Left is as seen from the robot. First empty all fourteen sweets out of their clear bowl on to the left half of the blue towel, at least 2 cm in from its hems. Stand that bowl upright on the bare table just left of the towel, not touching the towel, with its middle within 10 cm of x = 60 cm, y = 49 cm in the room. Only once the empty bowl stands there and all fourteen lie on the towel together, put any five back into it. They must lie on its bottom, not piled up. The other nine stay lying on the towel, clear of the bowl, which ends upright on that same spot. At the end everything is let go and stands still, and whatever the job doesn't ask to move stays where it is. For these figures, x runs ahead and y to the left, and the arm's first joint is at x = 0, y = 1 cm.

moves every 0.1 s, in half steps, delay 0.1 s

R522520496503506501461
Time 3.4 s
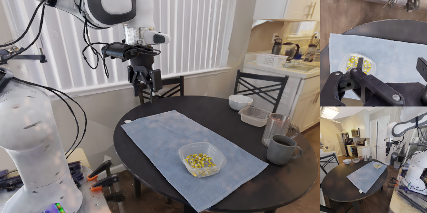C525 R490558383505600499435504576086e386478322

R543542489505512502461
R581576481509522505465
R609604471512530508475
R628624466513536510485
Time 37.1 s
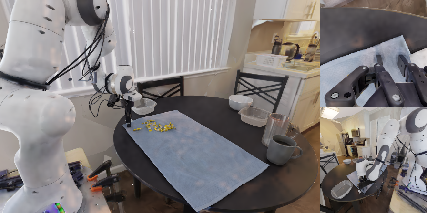C525 R456634475500600499486501599031e437486396

R488498487
R490498487
R491498488
R500500500
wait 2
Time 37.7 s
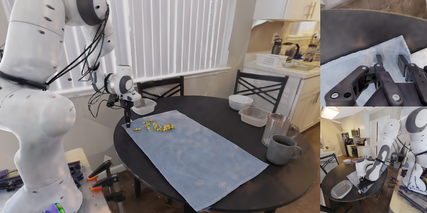C525 R455634475500600499485501599031e437486396

hold
hold
hold
hold
hold
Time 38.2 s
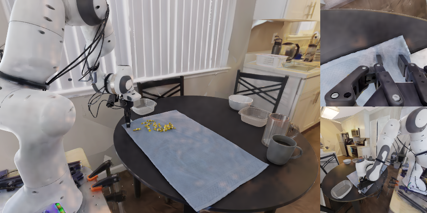C525 R455634475500600499485501599031e437486396

R500470500
R500442500
R526420505501504502500
R550404506498506501500
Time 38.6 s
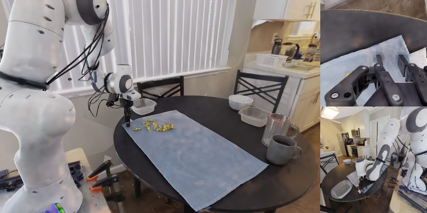C525 R455632476500600500485500599031e437485395

R590420509498512501500
R618444520499514503500
R619468523499514503500
R608486523498510505500
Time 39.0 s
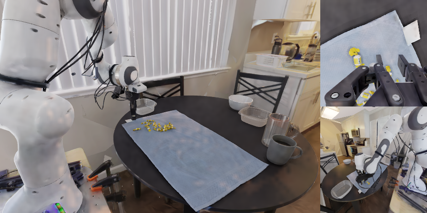C525 R469621477502600501493499600031e439483390

R567498523498504505500
R534502521496500506500
R510504520496498506500
R502500516496496506500
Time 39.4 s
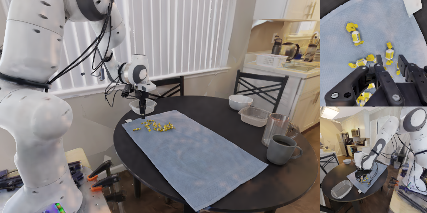C525 R478621478502600501497499600031e442484391

R501496514498496505500
R501494514498496505500
R501496513
R503498507
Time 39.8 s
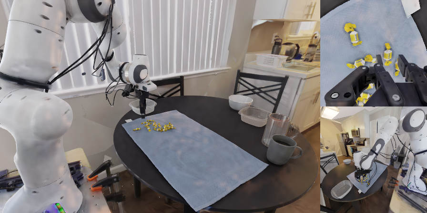C525 R477621480500600500496500600031e442485392

R503502503
R504502499
R501502497
hold
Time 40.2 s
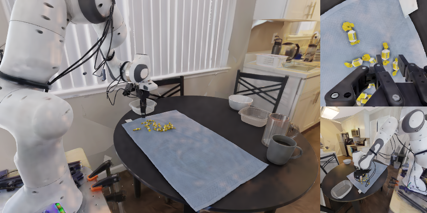C525 R478621480500600500495500600031e442485393

hold
hold
R501520497500506500495
R501544497500512500495
R503562497500516500500
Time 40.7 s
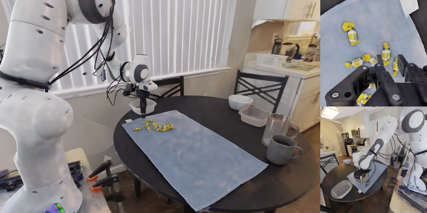C525 R478622480500600499495501600028e443486393

R503574501502520499500
R503564507503518497500
R504550511505514496500
R504528516505510496500
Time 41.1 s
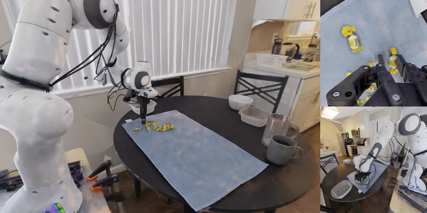C525 R478631478499600498501502600026e444489397

R504520509506508498500
R503516507506508498500
R504512509506508498500
R504506509505506496500
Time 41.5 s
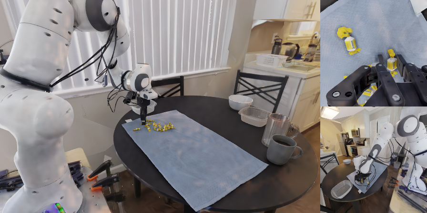C525 R478633478498600498502502600026e444491398

R504504509505506496500
R501504508503506497500
R500504504
hold
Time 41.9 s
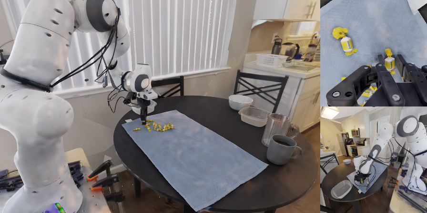C525 R478633480499600500505501600026e444491398

hold
hold
R503498497
R503498497
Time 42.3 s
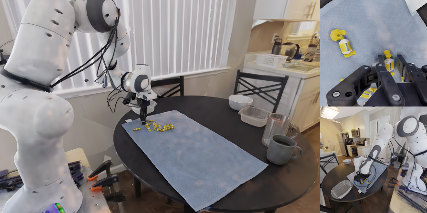C525 R478633480500600500506500600026e444491399

hold
hold
hold
hold
R499498498500500500474
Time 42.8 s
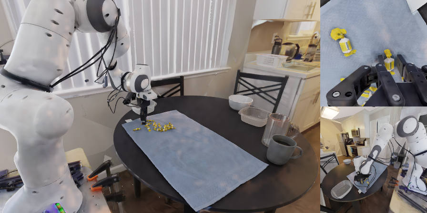C525 R478633480500600500505500600026e444491399

R499498498500500500474
R499498498500500500477
R499498498500500500485
R499498498501500502485
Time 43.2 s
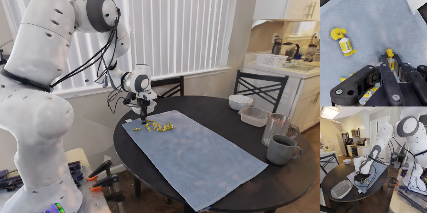C525 R478633480500600500505500600015e444491399

R499498498501500502485
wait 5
R496498500
R494498500
R496498500
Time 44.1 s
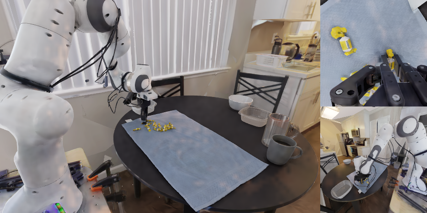C525 R479633480500600500506500600015e445491398

R496498500
hold
hold
R499468498
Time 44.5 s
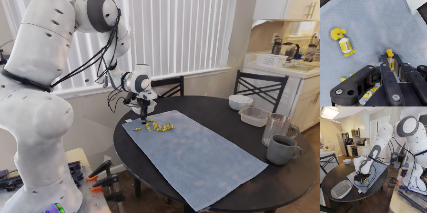C525 R478633480500600500506500600015e445491398

R499438498
R495400519500490500490
R490374539498480501490
R478396591500460500490
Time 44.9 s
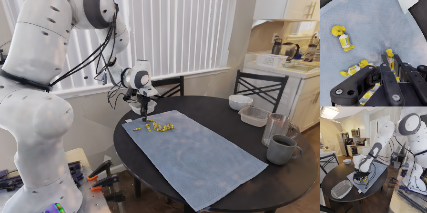C525 R478626482500600502504498600015e443488396

R474428640499444498490
R473470675499432498490
R478506696499426496490
R486536695499430496490
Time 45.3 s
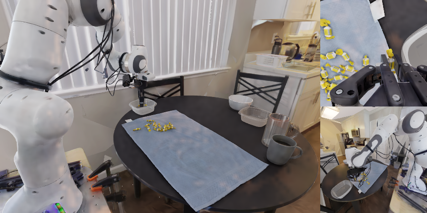C525 R473610499499600505477495597015e442488396

R492554689496436495490
R502584646496454495490
R509604608496468495490
R514616568496482495490
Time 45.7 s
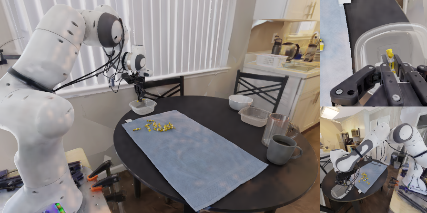C525 R468614522498600507450493586015e444503409

R516616541493490494490
R515592526493494494490
R513570523495496493490
R512544519497496493490
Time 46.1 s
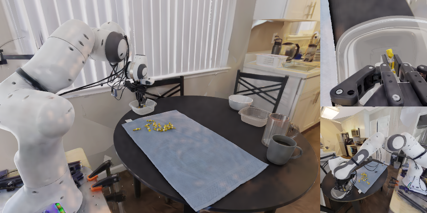C525 R469629526496600505445494584014e446516415

R511528517499498492490
R510518515499498492490
R510516513497498493490
R509518512497498493490
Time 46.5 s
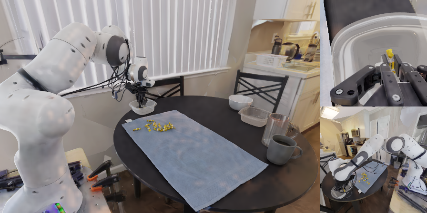C525 R469630527496600506445493583014e446518416

R508520510497498493490
R507520506497498493490
R506516504
R505508502
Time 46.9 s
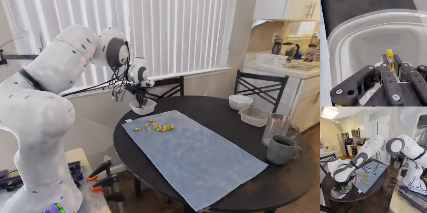C525 R470632528499600505444495582014e446520417

R504500500
R503494497
R502494495
R500496494
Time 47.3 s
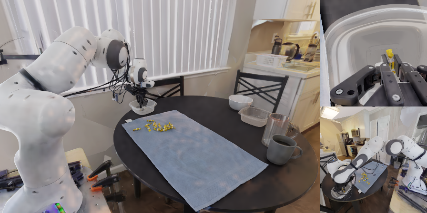C525 R470632529500600505443496582014e445522418

R498496494
R498498494
R498498494
R499498496
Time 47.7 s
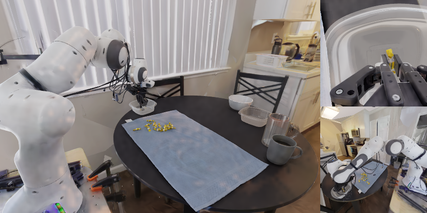C525 R471632529500600505444496583014e445522418

R499496496
R499496496
R499496496
R499496496
R499498496
R499498496
R499498496
R499500496
R499500496
R499500496
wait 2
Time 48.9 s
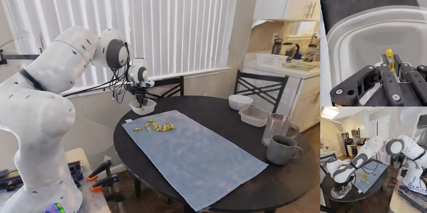C525 R470632528500600504444497583014e445521418

hold
hold
hold
hold
R501502502501500502517
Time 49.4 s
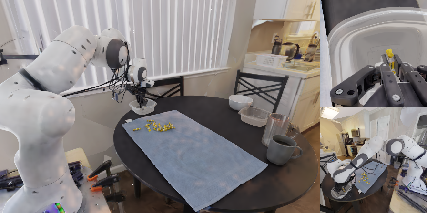C525 R470632528500600504444497583014e445521418

R501500502501500502517
R500472500501500502516
R497444499501500502508
R503410480501504502500
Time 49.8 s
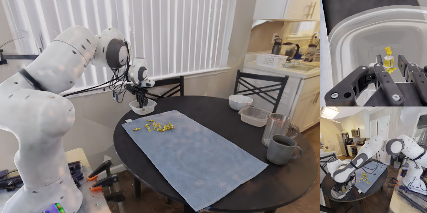C525 R471630529500600505444496583031e445518417

R508384456498508501500
R526404403494520502500
R540434357493532503500
R549468321491540506500
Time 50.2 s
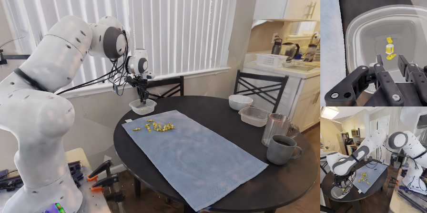C525 R475616521502600504450497587031e446507411

R556490305493544505500
R551510320497542503500
R543522338501540502500
R521552392503528501500
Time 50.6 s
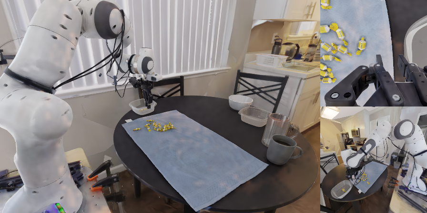C525 R484616497500600498466502594031e447495401

R507578441504518500500
R497584482506510500500
R495584509507506501500
R500566522506504500500
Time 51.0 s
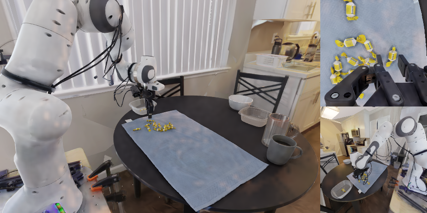C525 R485625484500600497474503597031e448491397

R505552528506504500500
R508532531508504499500
R508524531506504500500
R507524529506504500500
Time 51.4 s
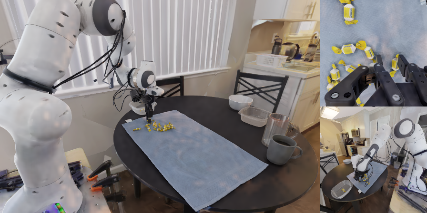C525 R485630483499600497474503597031e449493399

R507524529506504500500
R507524529506504500500
R507524529506504500500
R508524525
R507524523
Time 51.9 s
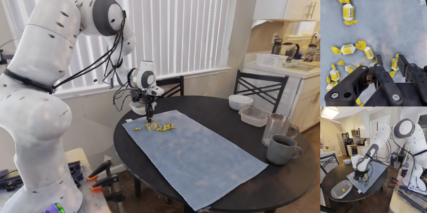C525 R485630484500600498475502597031e449493399

R507524523
R507524523
R502504510
R499486498
R502480510504504499500
R507474523504508499500
R509492527504508499500
R509510529502508499500
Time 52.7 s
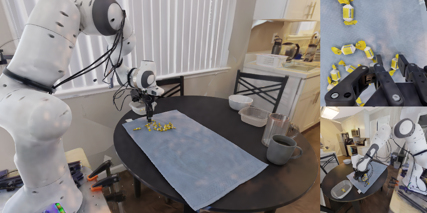C525 R485630484500600499477501597031e449493399

R509520527
R509528527
R509524527
R508520525
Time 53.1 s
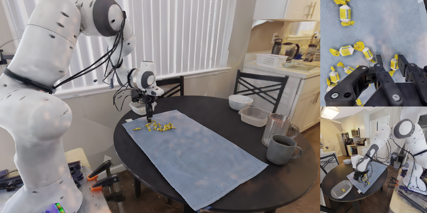C525 R485631485500600499479501598031e449494399

R509516522
R508514520
R510514520
R508510520
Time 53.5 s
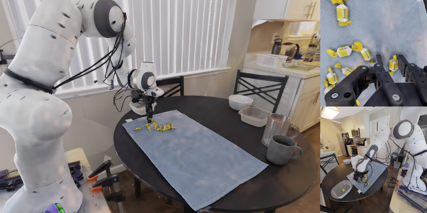C525 R485632485500600499479501598031e449495400

R506502519
R503496514
R500496506
R500496500
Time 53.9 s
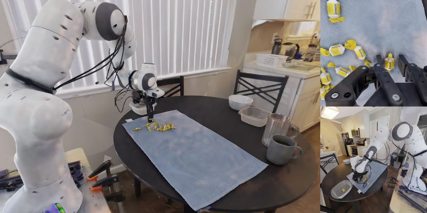C525 R486634488500600499480501598031e449497402

R499496498
R499496496
R499496496
R499496496
R499496496
R499496496
R499496496
R499496496
R499496496
R499496496
R499496496
R499496496
R499498496
R498498494
R498500494
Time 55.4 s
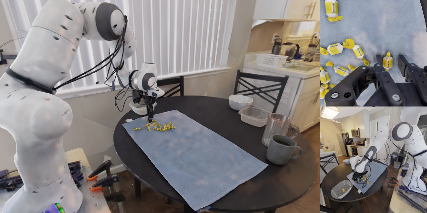C525 R486633488500600500480500598031e449497402

R498500494
R498500494500498500469
R499500496500498500469
R499498496500498500472
R499498498500498500482
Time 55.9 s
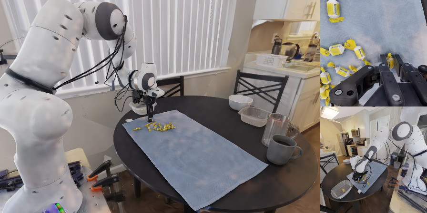C525 R486633488500600500480500598012e449497402

R500500500500498500487
R501500502500500500487
R503500501500500500487
R503500501
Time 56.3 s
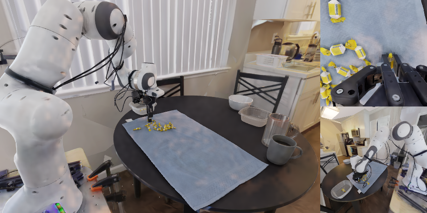C525 R486633488500600500479500598012e448496401

R501500502
R501500502
R503500501
R503502501
R503500501
R503500501
R501502502
R501474502
R501448502
R498410516502498499490
R491384527
R477396572500494496490
R464420616499490492490
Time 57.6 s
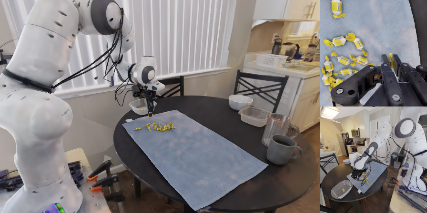C525 R487619491501600502478499598012e446493400

R455460652500488489490
R453494674499488486490
R467532664497492486490
R480558650497496486490
